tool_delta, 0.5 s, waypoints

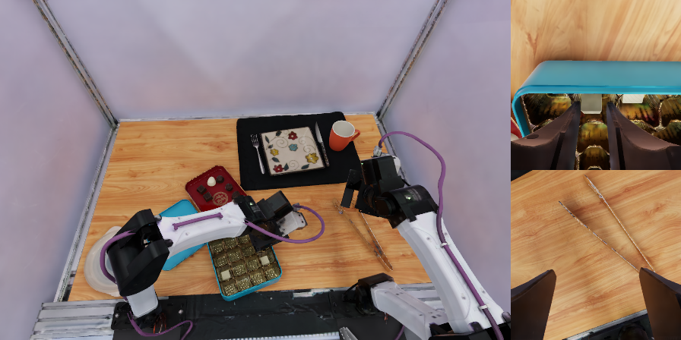R 310 690 343, 21 80 56, 95 -3 -31, 84. L 30 815 275, 30 95 11, 35 0 -94, 26. Camera 874, 1 83 55, 100 -1 0

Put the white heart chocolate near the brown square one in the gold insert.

R500500500 L509496468500499500499
